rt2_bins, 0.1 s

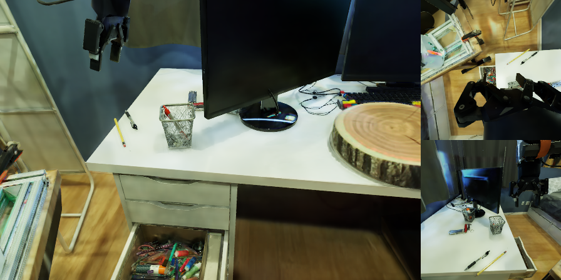R 343 -251 275, 1 29 -96, 89 -44 -12, 82. Camera -317 -314 492, 79 -21 -57, -27 -96 -1

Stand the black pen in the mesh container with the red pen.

0 137 126 122 128 126 120 17
